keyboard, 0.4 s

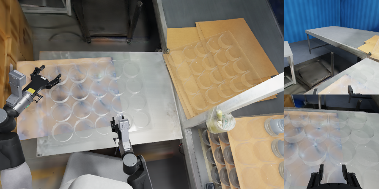R 102 977 217, -17 50 85, 98 0 20, 42. L -212 800 365, 42 25 87, 90 1 -44, 70. Camera 1087, 21 92 34, 97 -23 0

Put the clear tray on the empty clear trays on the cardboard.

R> a7 f20 s3 x6
